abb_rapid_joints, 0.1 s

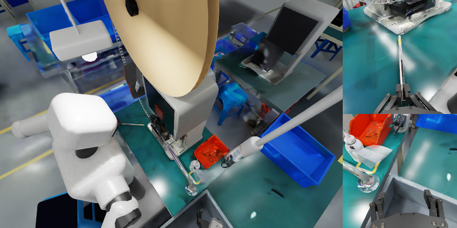R joints -55 24 57 -118 23 23 59, 257 -434 152, 75 31 -59, 39 -92 1, 72. L joints 70 30 -31 -100 -31 -28 -53, 162 345 24, 70 -59 -41, -64 -77 0, 5. Camera 109 -334 1049, 32 43 -84, 80 -60 0
T_ROB_R: MoveAbsJ [-54.6,23.8,57.4,-118.2,23.1,22.9,59.0], vmax, fine, tool0;
T_ROB_R: g_MoveTo 72.4;
T_ROB_L: MoveAbsJ [69.6,30.2,-30.8,-99.6,-31.0,-27.9,-52.9], vmax, fine, tool0;
T_ROB_L: g_MoveTo 5.5;

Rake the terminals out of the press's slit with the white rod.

T_ROB_L: MoveAbsJ [76.8,22.3,-31.8,-112.7,-27.7,-24.2,-45.6], vmax, fine, tool0;
T_ROB_L: g_MoveTo 0.0;
